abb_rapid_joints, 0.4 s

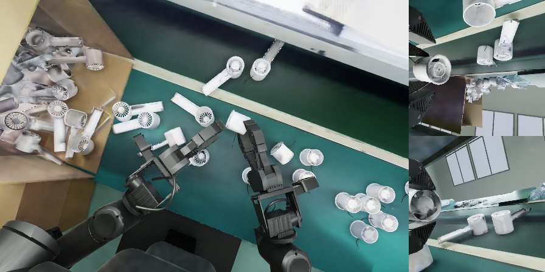R joints 33 -22 12 -134 -113 6 -14, 372 -41 146, 77 61 -18, -29 9 -95, 49. L joints 37 22 -27 -143 90 -7 23, 336 25 159, 81 -51 -29, 29 -8 95, 74. Camera 266 32 758, 7 4 -100, 36 -93 -1
T_ROB_R: MoveAbsJ [33.5,-22.0,12.4,-134.4,-113.2,5.6,-13.8], vmax, fine, tool0;
T_ROB_R: g_MoveTo 49.1;
T_ROB_L: MoveAbsJ [36.8,22.4,-27.5,-142.8,89.6,-6.7,23.0], vmax, fine, tool0;
T_ROB_L: g_MoveTo 73.6;

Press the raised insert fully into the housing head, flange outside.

T_ROB_R: MoveAbsJ [33.4,-22.0,12.5,-134.3,-113.2,5.5,-13.7], vmax, fine, tool0;
T_ROB_R: g_MoveTo 7.2;
T_ROB_L: MoveAbsJ [32.9,21.6,-27.5,-140.7,91.1,-6.0,24.5], vmax, fine, tool0;
